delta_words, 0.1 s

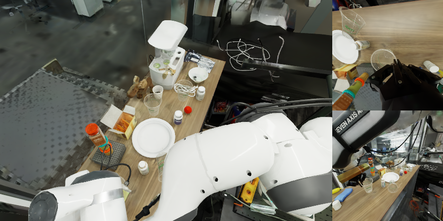R -215 721 99, 7 98 19, -40 20 -90, 2. Camera 835, 0 82 57, 100 0 0

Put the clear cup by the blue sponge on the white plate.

R right 2 up 3 tipright 1 close 1
